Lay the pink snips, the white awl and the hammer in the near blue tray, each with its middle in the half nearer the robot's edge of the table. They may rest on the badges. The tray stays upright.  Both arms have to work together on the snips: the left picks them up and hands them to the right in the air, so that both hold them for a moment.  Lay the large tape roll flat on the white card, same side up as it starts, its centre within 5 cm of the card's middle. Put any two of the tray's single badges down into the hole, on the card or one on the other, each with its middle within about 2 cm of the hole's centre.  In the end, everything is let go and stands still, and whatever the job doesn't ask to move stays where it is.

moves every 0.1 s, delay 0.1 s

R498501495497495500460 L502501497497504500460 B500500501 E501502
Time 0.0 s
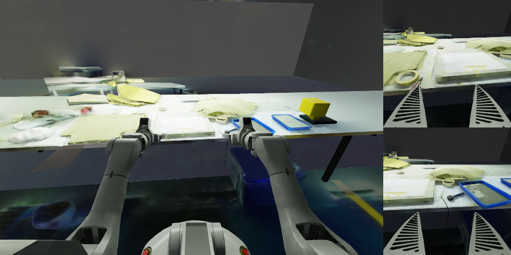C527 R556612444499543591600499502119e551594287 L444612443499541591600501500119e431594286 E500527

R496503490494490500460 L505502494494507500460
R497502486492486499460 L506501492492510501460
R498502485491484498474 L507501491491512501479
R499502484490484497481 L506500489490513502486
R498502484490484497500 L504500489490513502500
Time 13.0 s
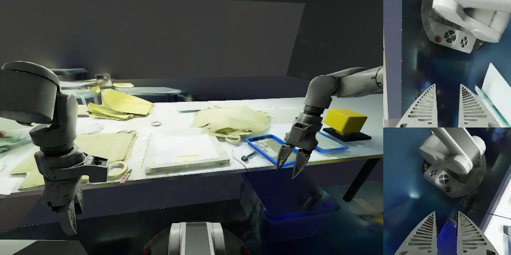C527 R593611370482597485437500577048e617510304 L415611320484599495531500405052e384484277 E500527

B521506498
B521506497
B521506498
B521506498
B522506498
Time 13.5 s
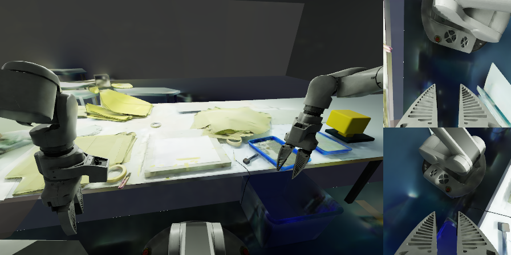C528 R594614369482597485437500577048e618513303 L416614319484599495531500405052e385487276 E500527

B522506498
B522506498
B522506498
B521506498
B521506498
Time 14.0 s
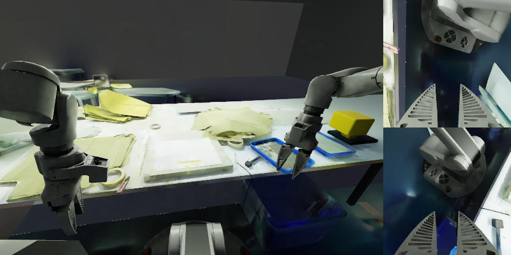C527 R593614368482597485437500578048e617513302 L415613318484599495531500405052e384486275 E500527

B521506497
B521505498
B521505498
B521506498
B521506498
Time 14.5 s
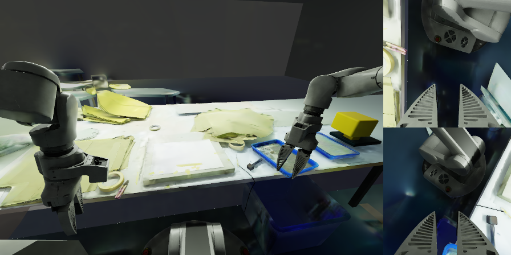C527 R589614367482597485437500578048e612513301 L410614318484599495531500405052e379487275 E500527

B522506498
B522506498
B522506498
B522506498
B521506497
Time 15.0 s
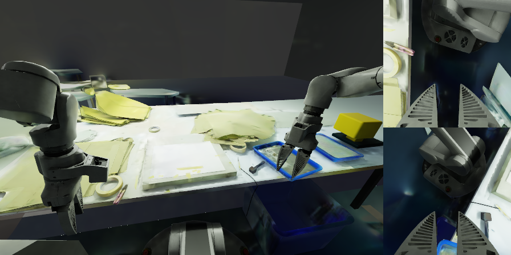C528 R595615367482597485437500578048e619514301 L417614318484599495531500405052e386488275 E500527

B521506497
B521506498
B521506498
B521506498
B522506498
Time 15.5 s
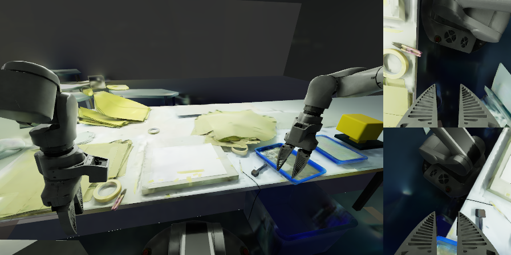C527 R597609365482597485437500578048e621508299 L419609316484599495531500405052e388482273 E500527

B522506498
B522506498
B522506498
B521506498
B521506498
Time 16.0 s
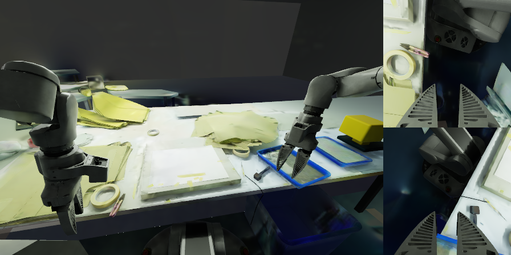C527 R594613368482597485436500577048e618512302 L416612318484599495532500405052e386485274 E500527

B521506498
B521506498
B521506498
B521506498
B521506498
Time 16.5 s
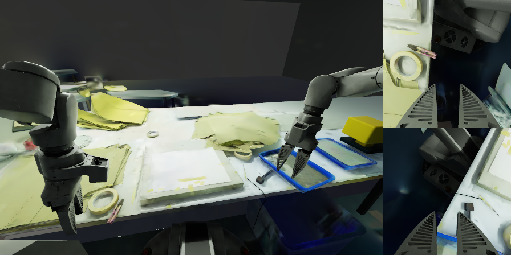C527 R594611366482597485437500578048e618510300 L416610318484599495531500405052e385483275 E500527

B522506498
B522506498
B522506497
B522506497
B521506498
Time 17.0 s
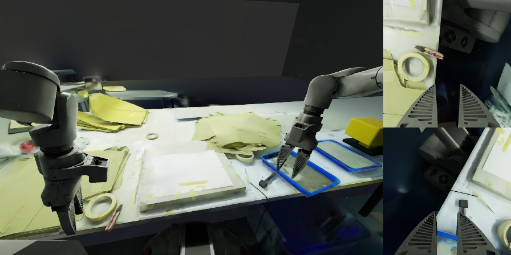C527 R595614368482597485437500578048e619513302 L417613319484599495531500405052e386486276 E500527

B521506498
B521506498
B521506498
B521506498
B521506498
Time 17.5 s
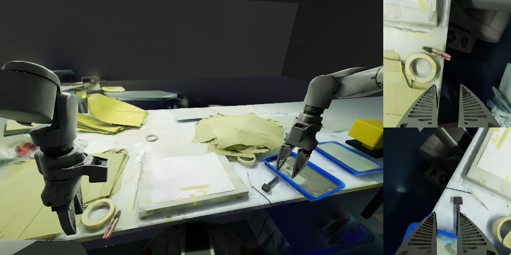C527 R595616368482597485436500577048e619515302 L417616317484599495532500405052e387489273 E500527

B521506498
B522506498
B522506498
B517505498
B512504499
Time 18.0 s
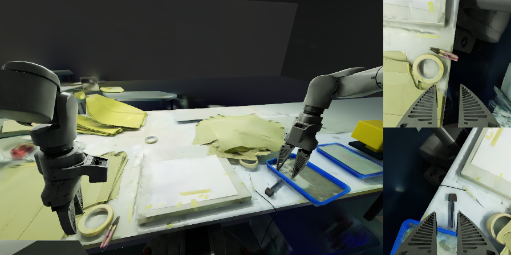C527 R591612368482597485437500577048e615511301 L413612318484599495532500405052e383485274 E500527

B507503499
hold
hold
hold
hold
R497514500500501500486 L503514503500501500486
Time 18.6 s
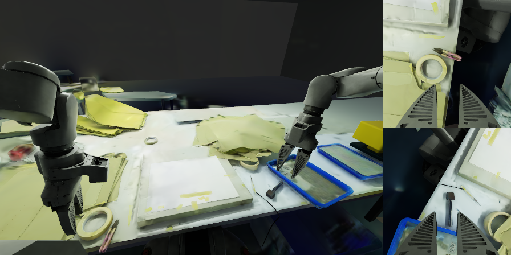C527 R594613365482597485437500577048e618512299 L416612315484599495531500405052e386487273 E500527

R493529500500502500486 L506528507500501501486
R493538497500503499493 L506538500498500501494
R494535495499503499500 L503538493496500500500
R497524496e496500505 L501526493497500500500
R499520496e496499505 L502520497e507501515
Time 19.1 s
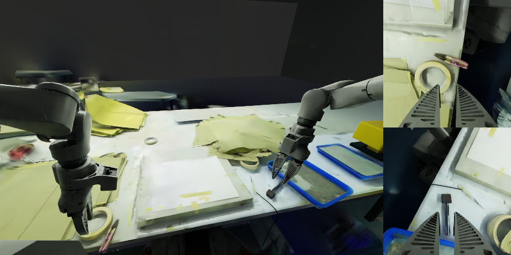C527 R591627364482597486441500580033e618515300 L419625318484599496530501405037e387492281 E500527

R495515500 L501519498e509497515
R496512500500500500500 L499512502
R499512498 L500510500
R500512498 L500511499
R500510498 L500509499e508493510
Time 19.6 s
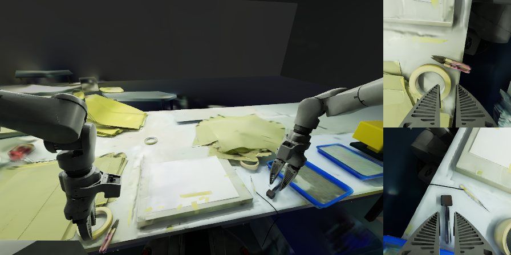C527 R589632364481597486441500580033e616516301 L419632319484599495530501405037e389493286 E500527

R501509498 L500507498e510489510
R501509498 L499504504
R501506498 L500503503
R501505499 L500504499
R501506499 L500504500e509491507
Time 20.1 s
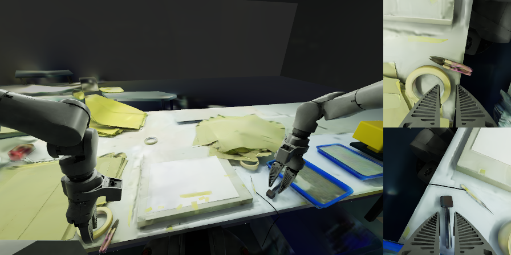C527 R589635364481597486441500580033e616517302 L419634318484599495530500405037e392491289 E500527

R501506498 L500504500e511489508
R502505498 L499501504
R501504499 L499501503
R501504499
R502503499
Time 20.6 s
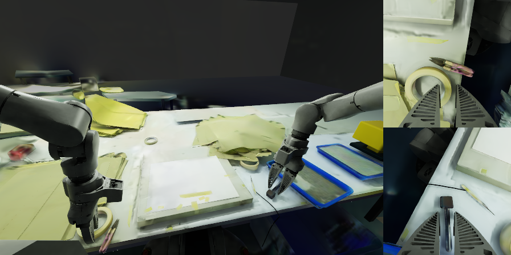C527 R588636364481597486441500580033e616517302 L420636319484599495530500405037e394488291 E500527

R502502499 L499501498e504496503
R502502499 L499501498e504496503
R502502500 L500499502
R501502499
hold
